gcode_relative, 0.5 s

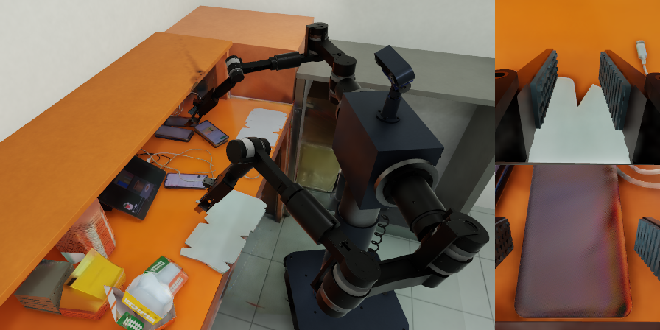R 692 -600 21, 69 -19 -70, -17 -98 10, 83. L 615 30 101, 52 -24 -82, -41 -91 0, 32. Base. Camera 534 810 945, -7 -75 -66, -100 9 0

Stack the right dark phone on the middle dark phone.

T1 G91 G1 X-0.7 Y-6.5 Z-9.2 A3.1 B-0.7 C2.4 S84.4
T2 G91 G1 X0.0 Y0.0 Z0.0 A0.0 B0.0 C0.0 S33.7
